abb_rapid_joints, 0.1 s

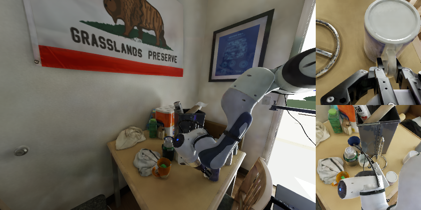R joints -6 33 23 -122 -51 114 -21, 467 17 51, -17 -62 -76, -96 26 0, 20. Camera 255 565 571, 77 -60 -21, -61 -79 2
MoveAbsJ [-5.8,32.8,23.0,-121.9,-51.4,114.3,-21.3], vmax, fine, tool0;
g_MoveTo 20.2;

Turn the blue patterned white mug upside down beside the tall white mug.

MoveAbsJ [-8.3,26.0,26.0,-124.8,-46.3,115.7,-25.3], vmax, fine, tool0;
g_MoveTo 54.6;
